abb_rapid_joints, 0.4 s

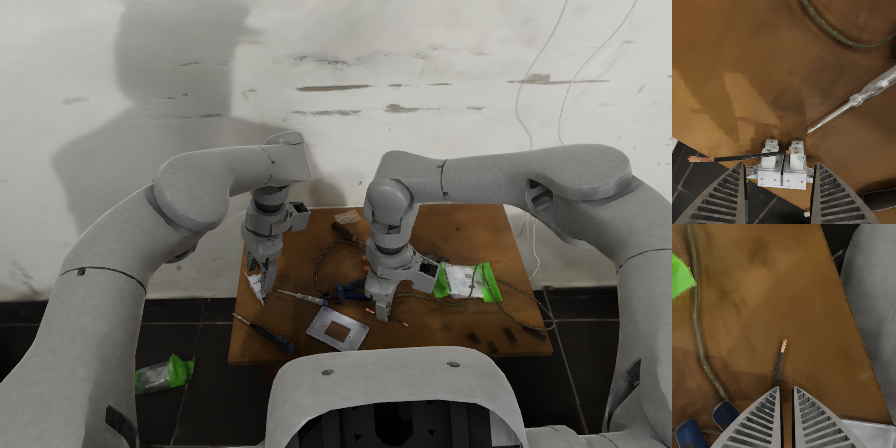R joints 37 -23 -110 -85 -101 69 -10, 469 -83 22, -2 0 -100, -92 40 2, 9. L joints -42 3 133 -48 -64 62 -45, 569 195 48, -3 23 -97, -87 -48 -9, 62. Camera -58 24 917, 67 -1 -75, -5 -100 -3
T_ROB_R: MoveAbsJ [36.9,-22.5,-110.0,-85.0,-101.1,68.6,-10.0], vmax, fine, tool0;
T_ROB_R: g_MoveTo 9.1;
T_ROB_L: MoveAbsJ [-41.8,3.2,133.2,-48.1,-64.5,61.6,-44.7], vmax, fine, tool0;
T_ROB_L: g_MoveTo 61.8;

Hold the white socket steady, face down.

T_ROB_R: MoveAbsJ [38.6,-21.3,-112.8,-84.0,-99.3,66.1,-9.3], vmax, fine, tool0;
T_ROB_R: g_MoveTo 10.8;
T_ROB_L: MoveAbsJ [-40.4,3.0,133.4,-46.6,-64.4,60.5,-44.6], vmax, fine, tool0;
T_ROB_L: g_MoveTo 62.1;
